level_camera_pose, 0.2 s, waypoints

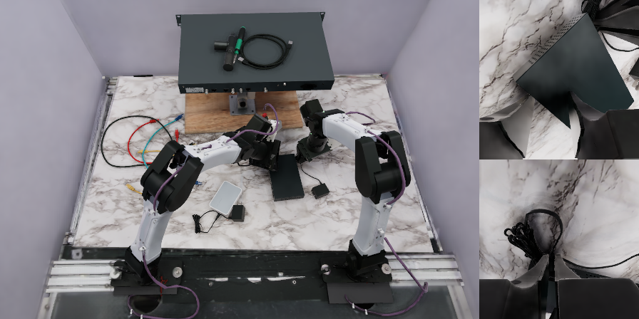R 222 942 530, 8 99 13, 39 9 -92, 7. L 108 931 500, 58 77 28, 78 -41 -48, 40. Camera 965, 0 87 49, 100 0 0
R556735383508599513539509408007 L527733375558577528578459452040

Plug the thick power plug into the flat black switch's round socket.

R555735382506599512526510404000 L527734374557578527578459453040
